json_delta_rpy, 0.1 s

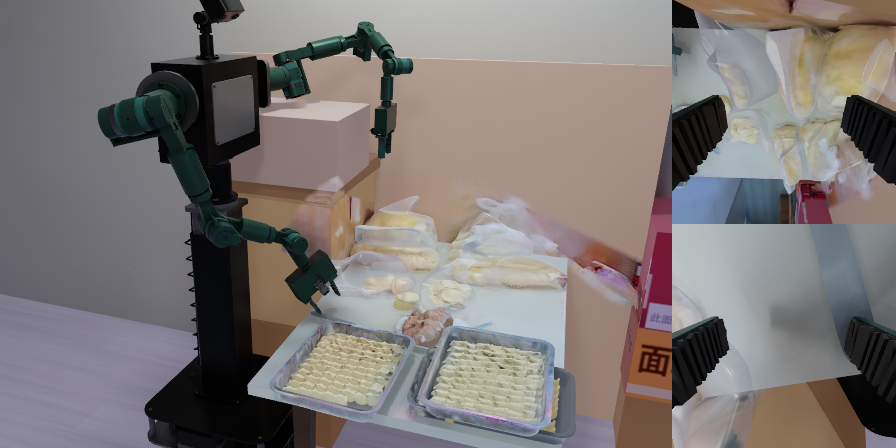R 297 74 41, 28 41 -87, -50 -72 -49, 80. L 362 478 453, -1 -1 -100, -5 100 -1, 80. Camera 960 -1608 967, -33 88 -34, 94 35 0

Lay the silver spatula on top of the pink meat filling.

{"right": {"position": {"x": -0.1, "y": -0.6, "z": -0.9}, "rotation": {"roll": -0.1, "pitch": 0.1, "yaw": 0.0}}}
